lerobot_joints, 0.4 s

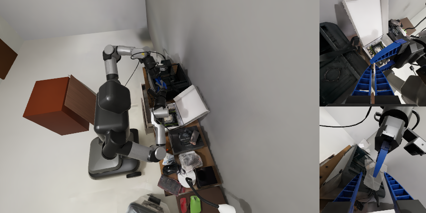R joints -62 -30 46 -112 126 -31 45, 369 225 278, 22 97 -12, 59 -3 81, 66. L joints -81 114 -59 -112 -42 -62 -81, 367 238 286, 35 -57 -74, -53 -78 35, 7. Camera 219 -460 1120, 10 50 -86, 98 -20 0
{"right_j1.pos": -62.3, "right_j2.pos": -30.4, "right_j3.pos": 46.2, "right_j4.pos": -112.3, "right_j5.pos": 126.2, "right_j6.pos": -30.6, "right_j7.pos": 44.7, "right_grip.pos": 64, "left_j1.pos": -81.3, "left_j2.pos": 113.9, "left_j3.pos": -59.0, "left_j4.pos": -111.7, "left_j5.pos": -42.1, "left_j6.pos": -61.6, "left_j7.pos": -81.2, "left_grip.pos": 6}

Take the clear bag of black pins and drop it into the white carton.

{"right_j1.pos": -58.8, "right_j2.pos": -40.4, "right_j3.pos": 43.1, "right_j4.pos": -120.1, "right_j5.pos": 119.8, "right_j6.pos": -30.6, "right_j7.pos": 45.4, "right_grip.pos": 65, "left_j1.pos": -83.4, "left_j2.pos": 121.1, "left_j3.pos": -58.5, "left_j4.pos": -107.2, "left_j5.pos": -37.4, "left_j6.pos": -68.8, "left_j7.pos": -68.3, "left_grip.pos": 0}
